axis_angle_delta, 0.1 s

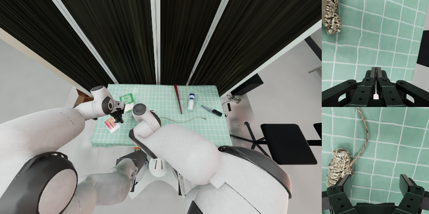R 358 135 101, 0 8 -100, -98 -18 -1, 67. L 351 321 104, -38 -15 -91, -90 -18 40, 1. Camera 216 -4 860, 35 1 -94, 6 -100 1

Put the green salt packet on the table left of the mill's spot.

right position: 4.8 2.2 -0.7; rotation: -0.49 0.12 0.87 4.0; gripper: 6.7
left position: 4.9 2.9 -1.0; rotation: -0.10 0.32 0.94 4.6; gripper: 0.0
